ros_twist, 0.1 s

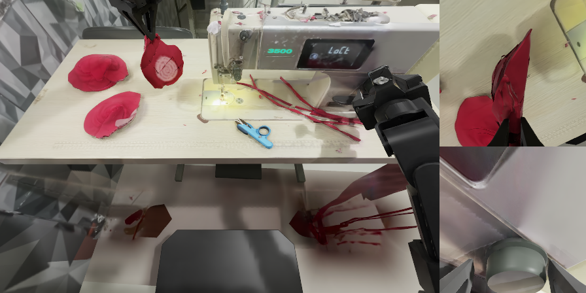R 543 -332 111, 96 -22 -18, -3 -71 71, 61. L 658 195 174, 6 -5 -100, -56 -83 0, 9. Base. Camera 219 27 399, 50 1 -86, 0 -100 -1

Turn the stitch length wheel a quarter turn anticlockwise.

right_twist: {linear: {x: 0.000, y: 0.000, z: 0.000}, angular: {x: 0.00, y: 0.00, z: 0.00}}
right_gripper: {position: 0.062}
left_twist: {linear: {x: 0.000, y: 0.000, z: 0.000}, angular: {x: 0.00, y: 0.00, z: 0.00}}
left_gripper: {position: 0.000}
cmd_vel: {linear: {x: 0.000, y: 0.000}, angular: {z: 0.00}}
